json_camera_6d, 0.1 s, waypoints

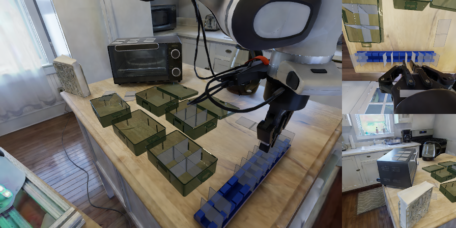R 231 72 426, 2 84 54, 75 -37 54, 22. Camera 384, -4 -84 -54
{"arm": {"position": [0.231, 0.072, 0.426], "rotation": [-0.659, -0.397, 0.638, 0.751, -0.373, 0.545], "gripper": 0.022}}

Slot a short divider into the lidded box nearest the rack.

{"arm": {"position": [0.234, 0.087, 0.434], "rotation": [-0.658, -0.388, 0.646, 0.753, -0.380, 0.538], "gripper": 0.022}}
